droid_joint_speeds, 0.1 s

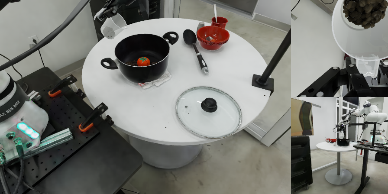R joints -60 52 66 -118 -2 112 -127, 445 169 256, -50 63 -59, -71 -69 -13, 26. Camera 59 -467 582, 45 47 -76, 69 -72 -4

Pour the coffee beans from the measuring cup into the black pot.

[-0.06, 0.19, -0.13, 0.27, 0.14, -0.25, 0.01, 1.00]
